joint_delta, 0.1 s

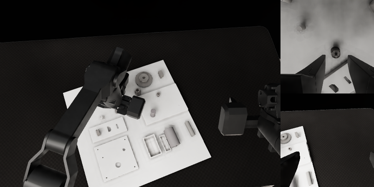R joints 0 69 75 -45 0 1, 348 -247 291, 78 1 -63, 0 -100 -1, 86. L joints -22 134 118 -69 0 0, 439 76 48, 6 -3 -100, -36 -93 0, 27. Camera 152 4 779, 42 -1 -91, -3 -100 0

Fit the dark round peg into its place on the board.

L500498496505500503501
